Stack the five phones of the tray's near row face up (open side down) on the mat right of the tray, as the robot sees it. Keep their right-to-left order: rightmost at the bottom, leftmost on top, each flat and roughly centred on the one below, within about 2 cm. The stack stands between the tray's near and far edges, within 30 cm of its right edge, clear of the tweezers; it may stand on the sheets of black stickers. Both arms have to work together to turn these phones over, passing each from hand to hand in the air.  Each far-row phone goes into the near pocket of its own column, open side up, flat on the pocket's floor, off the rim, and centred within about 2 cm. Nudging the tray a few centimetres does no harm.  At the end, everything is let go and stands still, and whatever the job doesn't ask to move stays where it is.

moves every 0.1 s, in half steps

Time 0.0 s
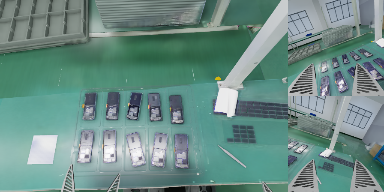C566 R589633244505533594595469506119e555600083 L460633251507534594594530483118e398575112

R496504504501504510460 L512508503498500498460
R490508509499506520460 L526516507496498496460
R485518515498514542472 L557528519494496494460
R475520523499520560495e458532540 L584534530492496492482
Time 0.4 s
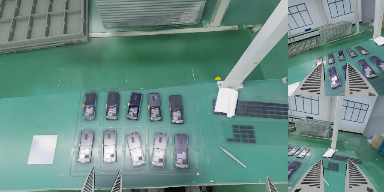C566 R587635245505535594599485501073e550603086 L466640250505540592595525484065e398584119

R473522529500524568500e451534553 L597528547494498492492
R473524529500526570500 L601524555496496492500
R474526531500526572500 L599528559494494492500e624678574
R476528531500528574500e453524562 L599526563493492490500e649654552
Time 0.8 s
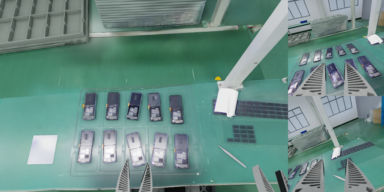C566 R579641252502537593589541482070e536608100 L490652257506549587597517484056e415620139

R476528531498528574500e500532536 L603538553489492487500
R469536528498524574500 L603542549489492487500
R463536530498524578500 L604548543487492487500e644560535
R473532529498526576500e507520518 L606550541487492489500e645544525
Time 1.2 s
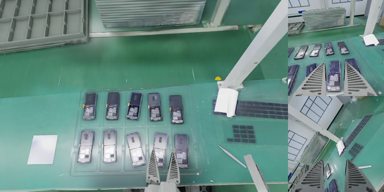C566 R572647258497538592550581468070e535613106 L511663265505556583599508488056e442637147

R479528529498526568500e509514512 L608552530485494487500
R477530527497524564500 L596550531487494489500
R487518517500512536500e500506508 L553524523494496492500e549504525
R497510510499508518500e508506500 L521516513
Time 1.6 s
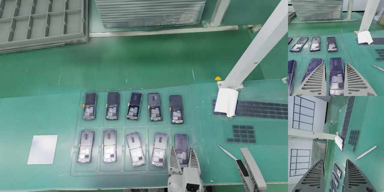C566 R569651262495538592513592463070e536614108 L526672270507562578600501491056e458640152

R492508508499508520500 L510526505
R494506506501504514500 L508518504
R500502502e508504498 L502504502
Re510504495
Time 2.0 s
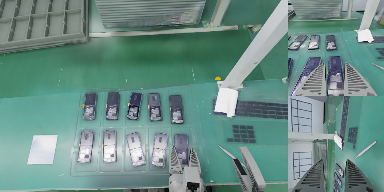C566 R568652262495537593506593463070e536615108 L527675270507562578600500491056e458640153

hold
hold
hold
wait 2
L503512526500500500471
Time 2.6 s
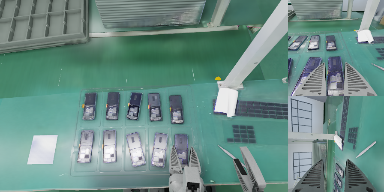C566 R568652262495537593506593463070e537615108 L527675271507562578600500491048e458640153

L504524548500500500471
L502520534500498500489e519500511
L502514508e514500491
L504514492
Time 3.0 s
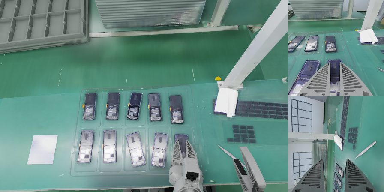C566 R568652262495537593506593463070e537615108 L528678276507561579600501491026e460640156

L500512492
Re498500502 L500508494e490500501
L504506498
L508508500
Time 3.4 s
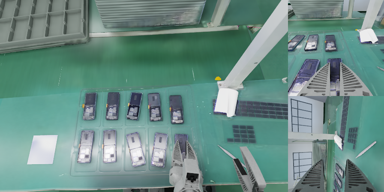C566 R568652263495537593506593463070e537615108 L528679276506561579600500492026e459640156

Re500500500 L508508498e497500510
L512506499
L516506503
L512506501
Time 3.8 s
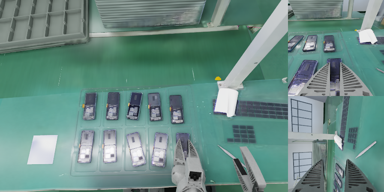C566 R568652263495537593506593463070e537615108 L530679277506561579600501492026e460640158

L506504500
L504494498
L504484500
L500486500
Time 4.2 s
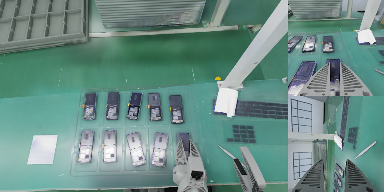C566 R568652263495537593506593463070e537615108 L531678277507562578600501491026e461640159

L498494500
hold
hold
hold
hold
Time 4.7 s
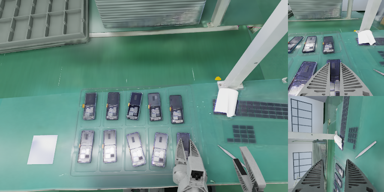C566 R568652263495537593506593463070e537615108 L531677277507562578600501491026e461640159

hold
L495502488500500500530
L491504476500500500530
L493512482500500500515
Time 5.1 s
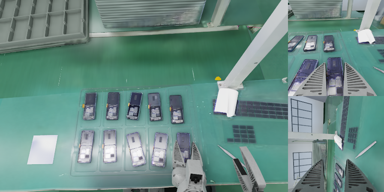C566 R568652263495537593506593463070e537615108 L530678274507562578600500491054e460640157

L498516496
L502516502
L502516502
L502510502
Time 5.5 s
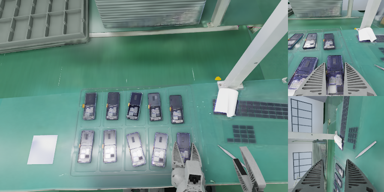C566 R568652263495537593506593463070e537615108 L530680274507562578600500491054e459640156

L500504500
hold
hold
R496502502 L500502500500500500487
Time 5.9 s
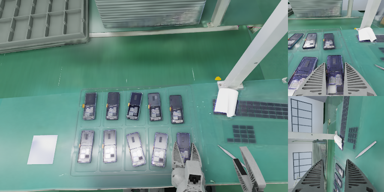C566 R568652263495538593506593463070e538615107 L530680274507562578600500491052e459640156

R490502505502498502500 L500502500500500500487
R480500509506492504500e547520482 L500502500500500500492
R472500509508488504500e567528477 L500502500500500500493
R467506514510486501500 L500486500500500500493
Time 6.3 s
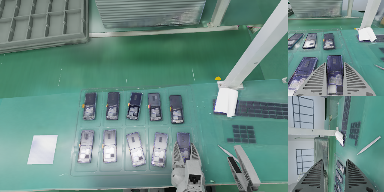C566 R564653264490534593506594466070e543618105 L530680274507562578600500491049e459640156

R459506516512484505500 L500472500
R447508521516478507500e574534502 L496442504499500490490
R439508523518476507500e583538508 L496420506499500482490
R441510523516476505500 L489438513498500454490
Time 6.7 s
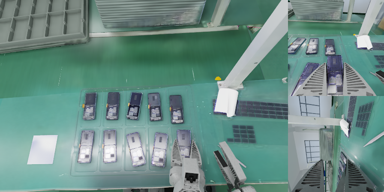C566 R552655268473522594505598479070e557625107 L528669276514561578599489491049e459640154

R437508523518474507500 L483464519494500428490e464494424
R437506525518474507500 L473476519494498422490e465490414
R439508525518474507500 L481478513494498420490
R437504525518476507500 L475478517494498422504
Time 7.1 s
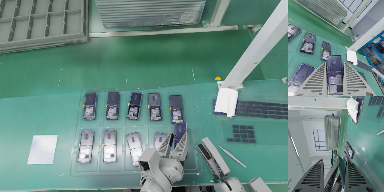C566 R539656273456508589503600493070e565632116 L523663281545547576577437493049e453638141

R435504525514478505500 L475484519494498422500
R443502527510486503500 L477482521494498422490
R449500529508492504500 L475484523492498420490
R459498524504496502500 L477480525494498424504
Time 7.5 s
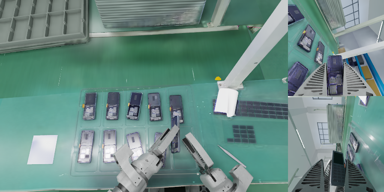C566 R528657277447501585500600499070e567636125 L517660285562522575536407498049e451637138

R469496524 L481480523494500428500
R477498519 L503486516496500452500
R481500517 L522492509499500476500
R487502513 L520488503501500490500e496500508
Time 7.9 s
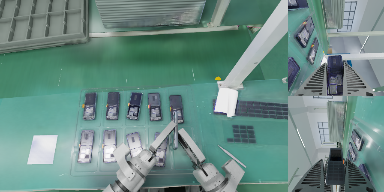C566 R522657281447500585500600500070e565636128 L518658288566501575501400500049e452638143

R490500509 L504492504e488500505
R496502506 L496498502
R500502504
L500496502
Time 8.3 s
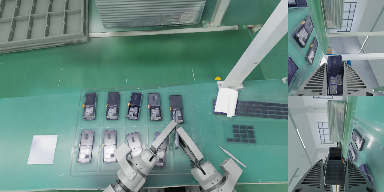C566 R521657281447500585500600500070e564636129 L518657288566501576501400500049e451638143

hold
hold
hold
hold
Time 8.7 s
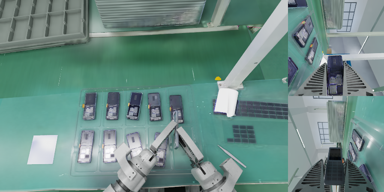C566 R521657281447500585500600500070e564636129 L518657288565501576501400500049e451638143

R500500500500500500472
R500500500500500500472
R500500500500500500490
R500500500500500500491
R500500500500500500491
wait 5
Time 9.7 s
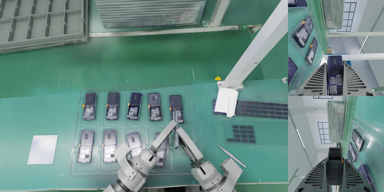C566 R521657282447500585500600500052e564636129 L518657288565501576501400500049e451638143

L500500500500500500514
L500500500500500500507
hold
hold
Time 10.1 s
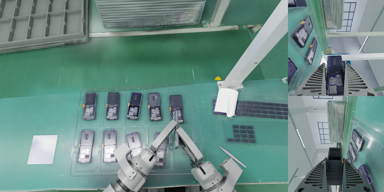C566 R521657282447500585500600500052e564636129 L518657288566501576501400500056e451638143

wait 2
L490500501
L478500501
R518500499 L466506494501502512500
R534500498 L459514488501504522500
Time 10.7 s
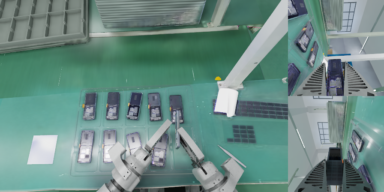C566 R524657282447501585500600500052e566636128 L512657288565503576506400499056e448638142

R570508496501498472490 L473518477502504544500
R592516495499498448490 L490526466503506562500
R602518495500496432490 L496520462505506566500
R600520493498494426490 L494524464506506568500
